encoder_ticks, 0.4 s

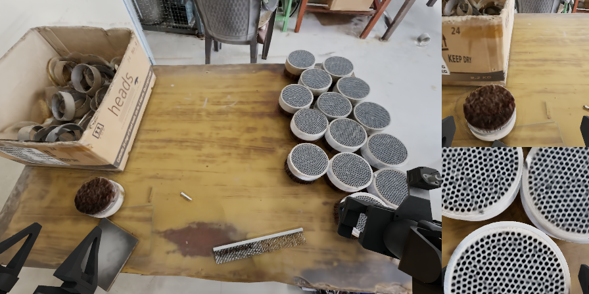R joints -19 5 -4 -77 -2 -9 69, 509 -287 45, 45 -12 -88, -25 -97 1, 99. L joints -4 -5 1 105 5 1 -33, 444 232 140, 93 1 -37, 1 -100 0, 100. Camera 444 -28 443, 46 8 -89, 6 -100 -6
1828,2104,1997,1173,2030,1942,2829,99,2004,1996,2060,3245,2104,2055,1673,100

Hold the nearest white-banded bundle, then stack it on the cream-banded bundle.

1828,2102,1997,1174,2028,1942,2829,97,2004,1996,2060,3245,2104,2055,1673,99
